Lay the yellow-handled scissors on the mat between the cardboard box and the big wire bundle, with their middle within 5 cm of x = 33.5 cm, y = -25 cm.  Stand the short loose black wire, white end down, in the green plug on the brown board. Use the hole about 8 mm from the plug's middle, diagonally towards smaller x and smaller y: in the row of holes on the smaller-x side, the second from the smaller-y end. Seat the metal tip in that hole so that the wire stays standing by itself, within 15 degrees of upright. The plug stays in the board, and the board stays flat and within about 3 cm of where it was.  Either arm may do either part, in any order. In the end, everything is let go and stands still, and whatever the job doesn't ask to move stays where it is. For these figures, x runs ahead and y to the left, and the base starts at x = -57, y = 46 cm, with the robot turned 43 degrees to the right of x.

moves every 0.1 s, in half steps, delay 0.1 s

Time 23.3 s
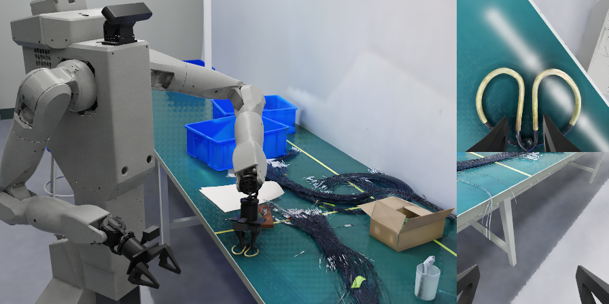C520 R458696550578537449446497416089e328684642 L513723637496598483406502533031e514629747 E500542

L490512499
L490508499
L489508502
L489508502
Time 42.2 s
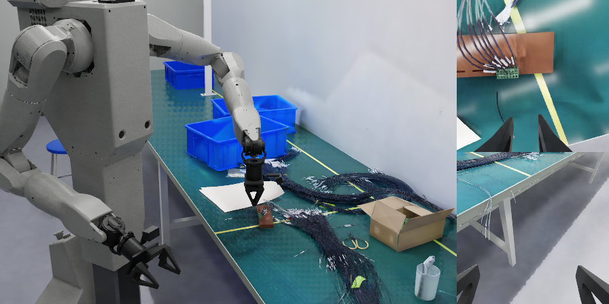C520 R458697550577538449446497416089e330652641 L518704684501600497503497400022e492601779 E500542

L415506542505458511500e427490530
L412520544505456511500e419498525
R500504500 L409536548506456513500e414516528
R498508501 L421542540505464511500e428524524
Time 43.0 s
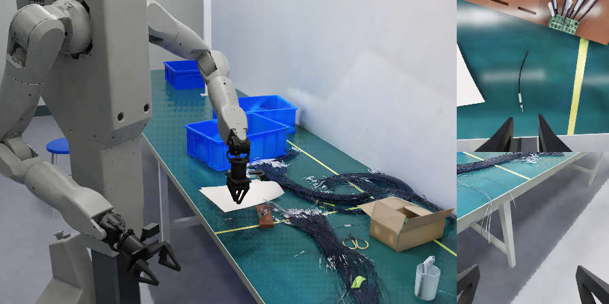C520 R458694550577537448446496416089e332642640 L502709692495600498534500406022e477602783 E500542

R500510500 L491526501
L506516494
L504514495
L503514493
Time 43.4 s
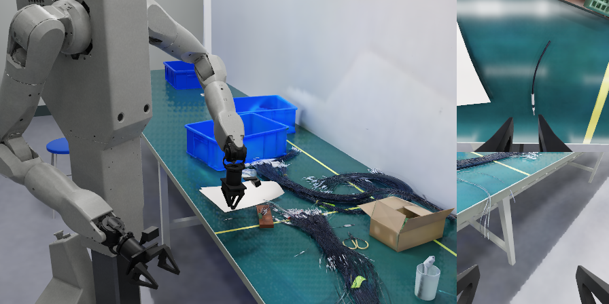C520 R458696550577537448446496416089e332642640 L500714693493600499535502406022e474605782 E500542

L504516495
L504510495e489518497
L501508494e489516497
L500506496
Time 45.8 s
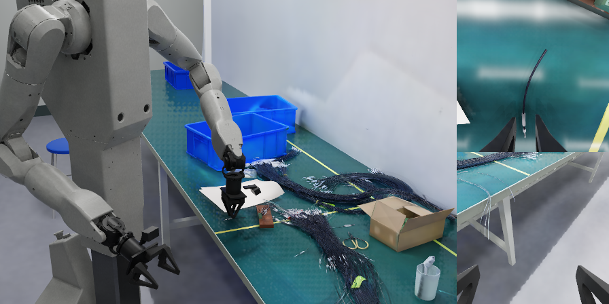C520 R458696550577537449446496416089e332642640 L500722691495600498538500408017e468612779 E500542

L501512502
L502510499e485512498
L501510497e485514498
L494510499
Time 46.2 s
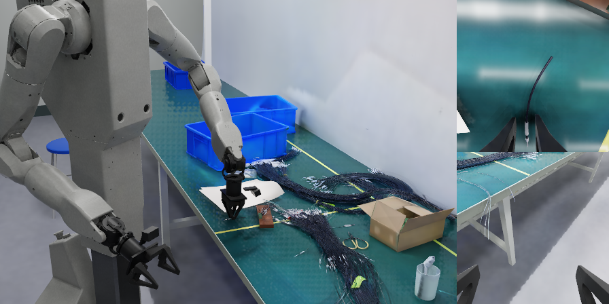C520 R458696550577537449446496416089e332642640 L501724691496600498539500408017e467613779 E500542

L496508500
L495508503
L495506503
L495506503
L494508502
L495506503
L497506502
L497506502
L497506502
L497506502
L497506502
L497506502
L497506502
L497506502
L497506502500498500495
L497506502500498500495
L496506500500498500495
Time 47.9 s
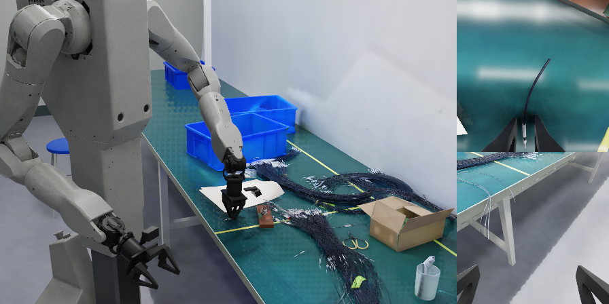C520 R458696550577537449446496416089e332642640 L501724692496600499539501408015e466614778 E500542

L497506499498500501495
L497506499498500501495
L499506498499498498495
L499506498499498498495
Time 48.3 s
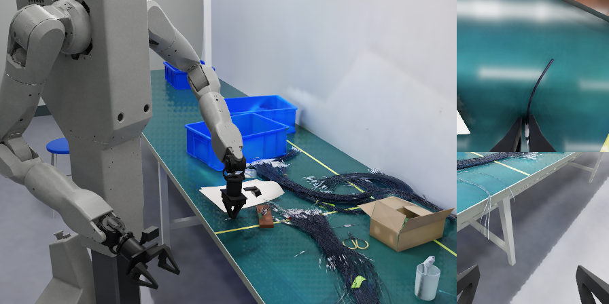C520 R458696550577537449446496416089e332642640 L501724692495600500539502408006e466614779 E500542

L498506494
L500506493
L499506491
L500506493
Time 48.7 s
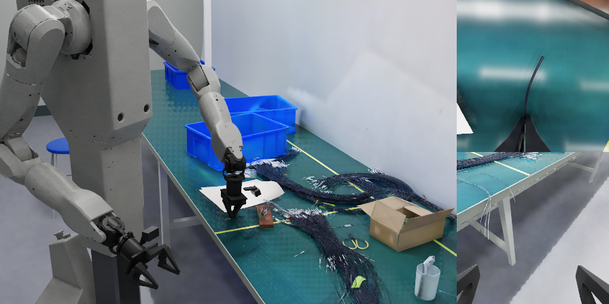C520 R458696550577537449446496416089e332642640 L501724693495600500539502408002e466614779 E500542

L500506493497500499508
L500506493
L500506493
L500506493
L500506493
L500506493
L498506494
L500506493
L500506493
L500506493
L500506493
L500506493
L500506493
L500500493
L500494493
L500480493495502496500
L503468493496504493500
L507454496496508486500
L518448498496510479500
L523448502496514472500
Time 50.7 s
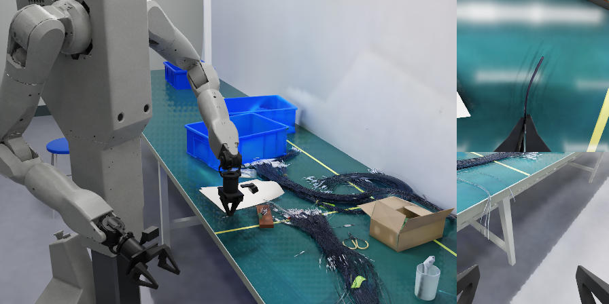C520 R458696550577537449446496416089e332642640 L499719691501600496536496407002e466611781 E500542

L523450502496518467500
L518450498495518465500
L516452499495518465500
L518452498495518465500
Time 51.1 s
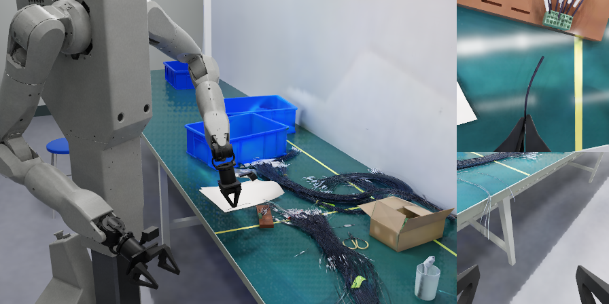C520 R458696550577537449446496416089e332642640 L503709690526596491521485403002e467604788 E500542

L519454500495518465500
L521460499495518465500
L521466499495518465500
L518476495495518465500
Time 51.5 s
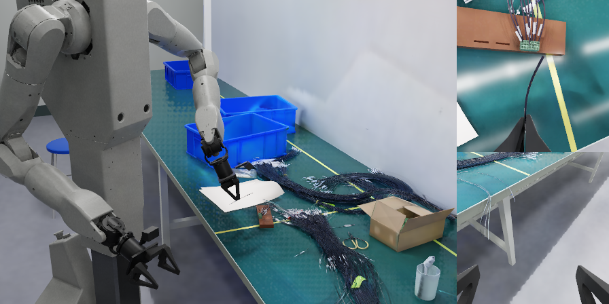C520 R458696550577537449446496416089e332642640 L506703690544588483505479402002e467600791 E500542

L520482494495518465500
L520488494495518465500
L521492496495518465500
L522494498495516465500
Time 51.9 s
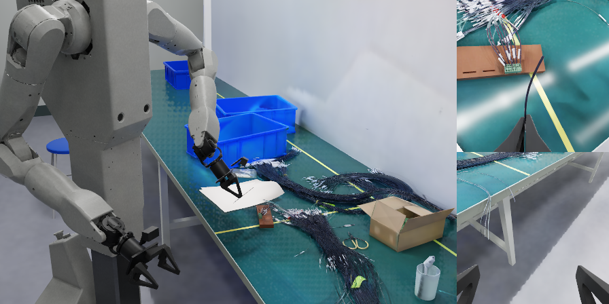C520 R458696550577537449446496416089e332642640 L509700688563572471483476404002e466599793 E500542

L521494496495516465500
L522492493495516465500
L521494492493516467500
L521494492493516467500
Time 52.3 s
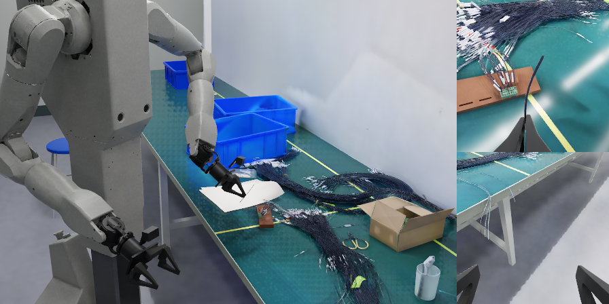C520 R458696550577537449446496416089e332642640 L512699688573556461468478408002e464600793 E500542

L522494493493516467500
L522492491493518467500
L524492492495516465500e477526493
L525492494494516464500e473530491
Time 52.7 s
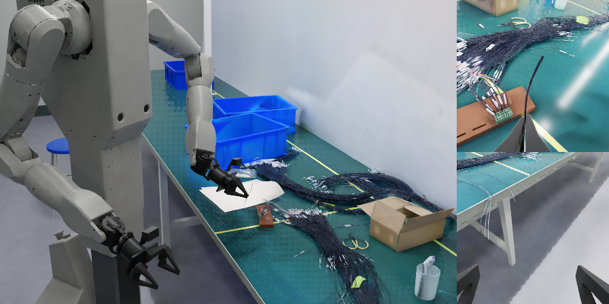C520 R458696550577537449446496416089e332642640 L515699687578536449451485414002e462603791 E500542

L519494493492516465500
L515498493494516468500
L522494493493516467500
L525490491492516465500e471538480
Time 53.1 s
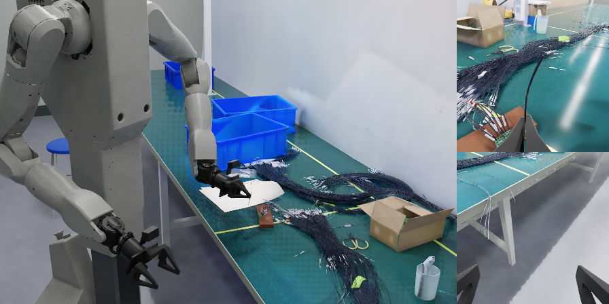C520 R458696550577537449446496416089e332642640 L517699686576513436436496423002e456609788 E500542

L527490490492516465500e466544476
L526492493492510472500
L508506495496512479500
L515508498503508489500
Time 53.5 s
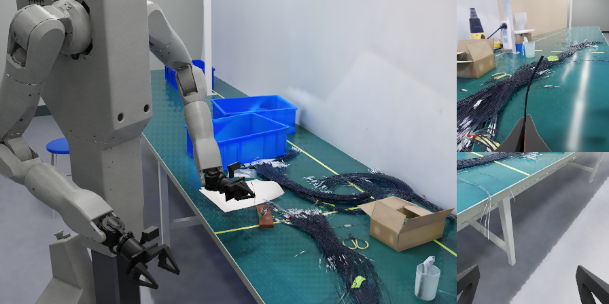C520 R458696550577537449446496416089e332642640 L520698684570497428428507430002e453615785 E500542

L523506500505502497500
L514510500509500504500
L521508503510498505500e494498506
L524498501507498503500e489502505
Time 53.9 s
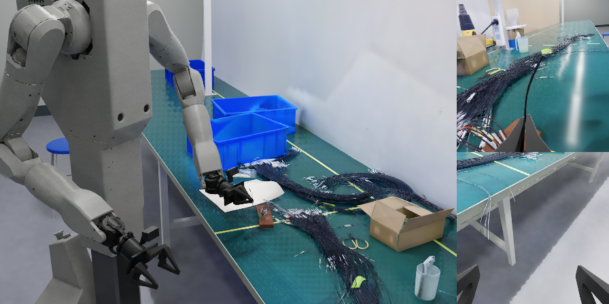C520 R458696550577537449446496416089e332642640 L520703685567503425426511434002e450617784 E500542

L522492501501496502500
L507506500503498505500
L502508499
L511500498e482514495
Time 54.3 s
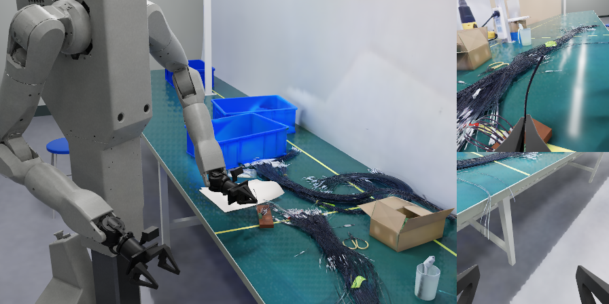C520 R458696550577537449446496416089e332642640 L522704686568506427426511433002e449617784 E500542

L515498498e477516493
L513502501
L501504497
L506498498
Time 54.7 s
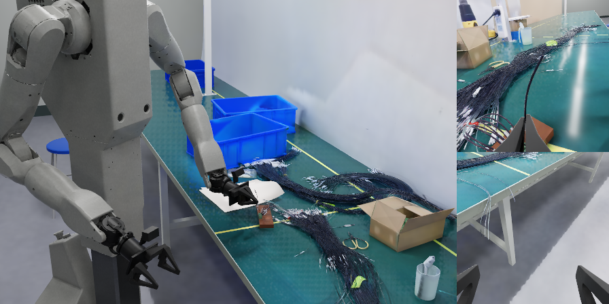C520 R458696550577537449446496416089e332642640 L523705686568506427427510433002e446619783 E500542

L513492499e489508497
L513490499e489508497
L509492499
L507494496
